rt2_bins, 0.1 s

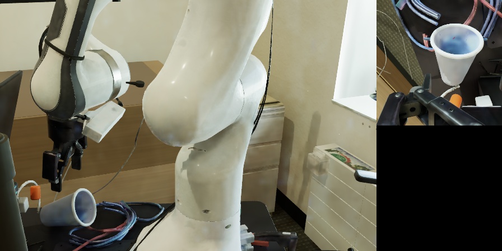R 205 294 135, 8 12 -99, -97 25 -5, 88. Camera -556 61 563, 93 -4 -37, -5 -100 0

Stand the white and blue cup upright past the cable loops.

0 130 129 115 128 128 128 0
